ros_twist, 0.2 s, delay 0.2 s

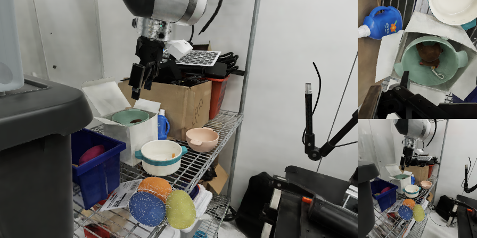R 768 -95 217, 27 1 -96, -34 94 -9, 89. Camera 345 349 372, 50 -79 -36, -83 -55 3

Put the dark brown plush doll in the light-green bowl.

twist: {linear: {x: -0.001, y: -0.002, z: 0.001}, angular: {x: 0.00, y: 0.00, z: 0.00}}
gripper: {position: 0.088}
